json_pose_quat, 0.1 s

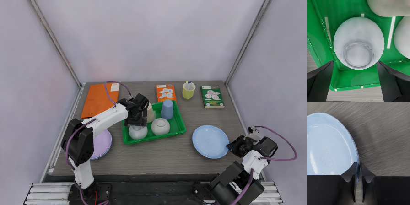R 208 -420 73, 74 5 -67, -32 -85 -42, 5. L 332 90 94, 38 2 -92, 0 -100 -2, 71. Camera -126 -23 882, 62 1 -78, 0 -100 -2
{"right": {"position": [0.208, -0.420, 0.073], "rotation": [0.133, -0.883, 0.240, -0.381], "gripper": 0.005}, "left": {"position": [0.332, 0.090, 0.094], "rotation": [0.010, -0.981, 0.000, -0.194], "gripper": 0.071}}

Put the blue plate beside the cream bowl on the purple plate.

{"right": {"position": [0.204, -0.405, 0.114], "rotation": [0.153, -0.880, 0.237, -0.383], "gripper": 0.000}, "left": {"position": [0.337, 0.092, 0.122], "rotation": [0.003, -0.976, -0.006, -0.216], "gripper": 0.072}}
